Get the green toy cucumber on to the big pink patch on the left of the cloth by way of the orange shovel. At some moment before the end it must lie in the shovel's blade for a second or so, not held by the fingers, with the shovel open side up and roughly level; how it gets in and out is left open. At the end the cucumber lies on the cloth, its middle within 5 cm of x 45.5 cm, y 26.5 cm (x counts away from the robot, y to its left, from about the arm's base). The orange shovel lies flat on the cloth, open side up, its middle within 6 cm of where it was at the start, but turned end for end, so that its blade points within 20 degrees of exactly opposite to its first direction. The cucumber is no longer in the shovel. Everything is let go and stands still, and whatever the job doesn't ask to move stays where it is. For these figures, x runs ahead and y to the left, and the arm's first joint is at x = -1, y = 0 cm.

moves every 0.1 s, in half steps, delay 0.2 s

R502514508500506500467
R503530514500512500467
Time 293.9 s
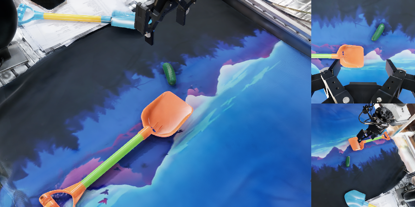C553 R508627393498600501428499431086

R506560530500526500467
R508580540500534498482
R513604551498544498500
R513614557498548498500
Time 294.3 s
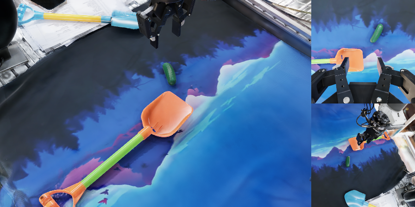C553 R509634396498600501422499438055

R513610555498548498500
R508598548500542498500
R508570534500530500500
R507550526500522500500
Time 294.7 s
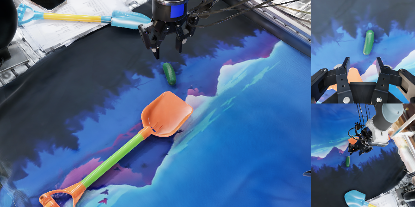C553 R511653405500600500407500463053

R505522514500510500500
R500510506
hold
hold
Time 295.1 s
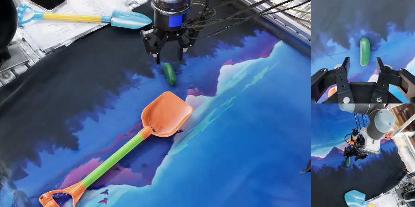C553 R512662409500600500403500474053

hold
R502520500
R506540500
R506562500
R504566502
R502556502
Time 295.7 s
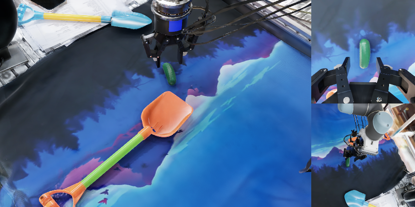C553 R512666409500600500403500474053

R502540500
R502518500500500500460
R502508500500500500460
R500502502500500500460
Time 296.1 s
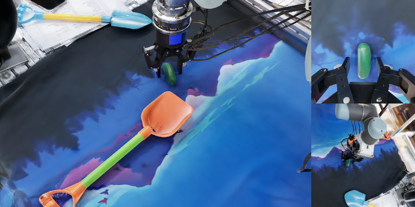C553 R512675409500600500403500474053

R500500502500500500460
R500500502500500500474
R500500500500500500475
R500480500500500500475
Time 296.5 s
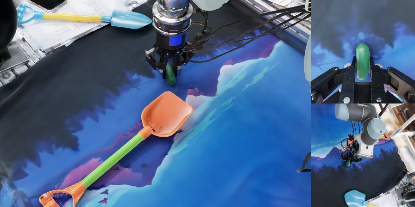C553 R512676409500600500403500474025

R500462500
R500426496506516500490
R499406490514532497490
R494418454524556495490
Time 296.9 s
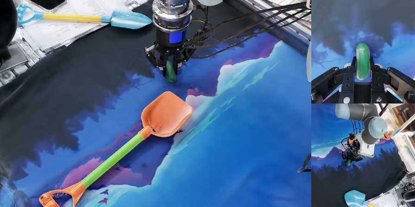C553 R513672409500600500403500475025

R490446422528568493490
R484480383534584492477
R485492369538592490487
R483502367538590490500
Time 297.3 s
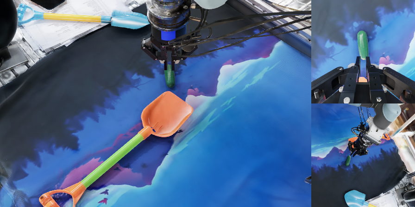C553 R512660400506599513401505510007

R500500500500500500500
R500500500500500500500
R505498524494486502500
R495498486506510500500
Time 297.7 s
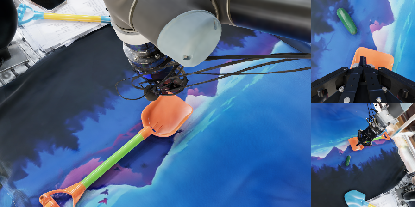C553 R510660384518596523411505546000

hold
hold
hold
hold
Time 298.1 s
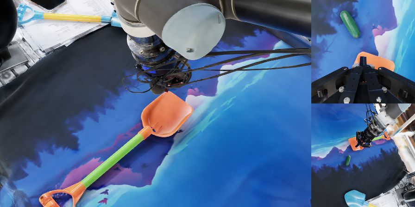C553 R510660385518596523411505545000

R501500514494490502540
R501500528490480505540
R507504560480460509540
R510508578474448509540
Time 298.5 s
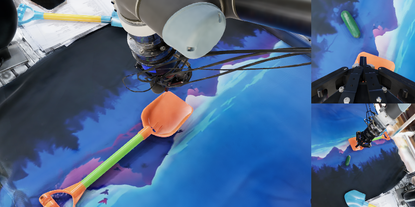C553 R510660386516596522410505542006

R513508591469438512530
R511508588469440512518
R510506568474454509506
R507506550482466505500
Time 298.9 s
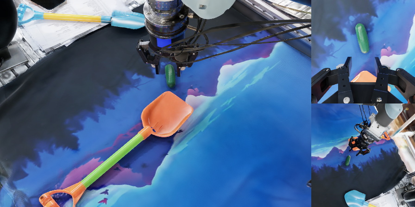C553 R511661400505599510401504511050

R503504520492484502500
R502502508496494502500
hold
hold
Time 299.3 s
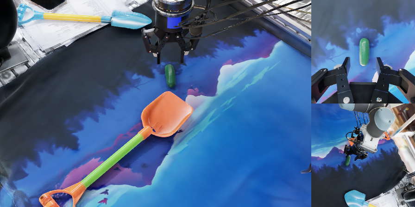C553 R512661408500600500400500491053

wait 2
R502522500
R502544500500498498500
R500566500
R500572500
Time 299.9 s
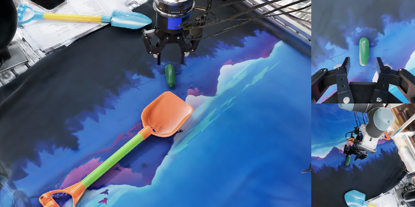C553 R513663408500600500400500492053

R500560498
R500544498
R500522498500500500460
R500512500500500500460
